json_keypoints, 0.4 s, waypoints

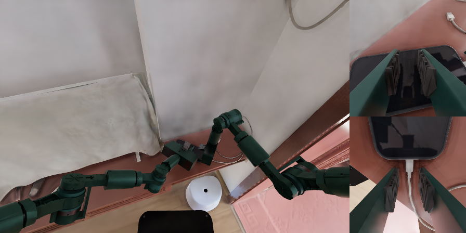R 416 -171 25, -1 -1 -100, 91 -42 0, 26. L 468 -80 37, 64 -43 -63, -57 -82 -2, 23. Base. Camera 63 -3 832, 61 0 -79, -1 -100 -1
{"right": {"points": [416.6, -170.3, 145.2, 395.1, -161.5, 25.3, 436.8, -181.0, 25.2]}, "left": {"points": [391.2, -27.6, 112.7, 455.9, -97.4, 36.4, 480.4, -62.2, 37.1]}, "base": [0.0, 0.0, 0.000]}

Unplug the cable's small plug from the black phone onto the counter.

{"right": {"points": [417.1, -170.1, 141.8, 396.1, -161.4, 21.8, 436.9, -180.5, 21.8]}, "left": {"points": [391.5, -27.5, 111.8, 456.3, -96.0, 34.6, 479.7, -61.8, 35.1]}, "base": [0.0, 0.0, 0.001]}
